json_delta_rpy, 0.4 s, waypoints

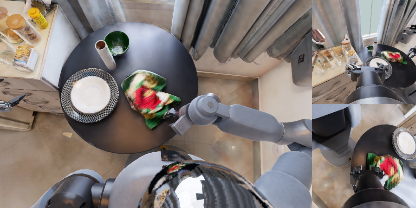R 253 4 42, 0 35 -94, 67 70 26, 41. L 307 568 261, 72 -40 -58, -50 -87 -3, 103. Camera 116 45 905, 24 2 -97, 7 -100 0

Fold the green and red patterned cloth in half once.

{"right": {"position": {"x": 6.2, "y": 2.7, "z": -22.7}, "rotation": {"roll": -0.3, "pitch": 0.4, "yaw": 0.6}}}
